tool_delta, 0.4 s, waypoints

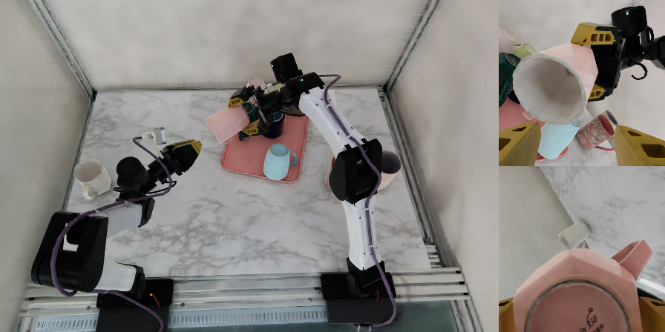R -24 734 583, -86 51 -4, 47 75 -48, 74. L -135 731 488, 75 -8 66, 41 -72 -56, 47. Camera 967, 1 87 50, 100 -1 0

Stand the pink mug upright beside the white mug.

R482479484513489506459 L510525507488510497501
